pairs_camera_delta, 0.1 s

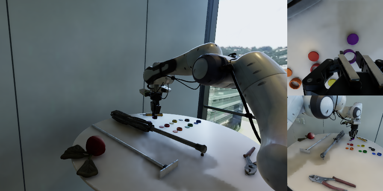R 72 138 1040, -6 98 17, -26 -18 95, 32. Camera 347, 4 -99 -16

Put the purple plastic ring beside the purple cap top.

position x=+6 y=+5 z=+3 rotation rx=-0.7 ry=+0.7 rz=-1.3 grip=-32
